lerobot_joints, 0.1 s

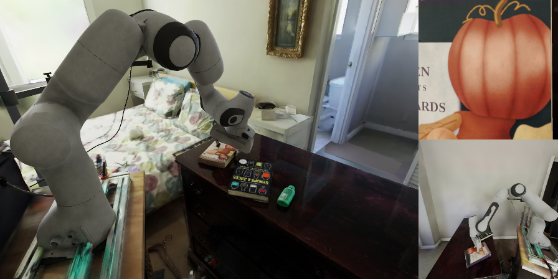R joints 9 46 20 -106 4 142 16, 517 318 40, -24 21 -95, 73 -60 -32, 78. Camera 246 -538 557, 19 87 -46, 97 -24 -5
{"j1.pos": 9.0, "j2.pos": 45.9, "j3.pos": 20.0, "j4.pos": -105.8, "j5.pos": 3.6, "j6.pos": 141.8, "j7.pos": 15.9, "grip.pos": 100}

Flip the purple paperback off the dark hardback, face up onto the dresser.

{"j1.pos": 9.6, "j2.pos": 45.5, "j3.pos": 20.1, "j4.pos": -106.6, "j5.pos": 3.7, "j6.pos": 142.5, "j7.pos": 16.6, "grip.pos": 100}
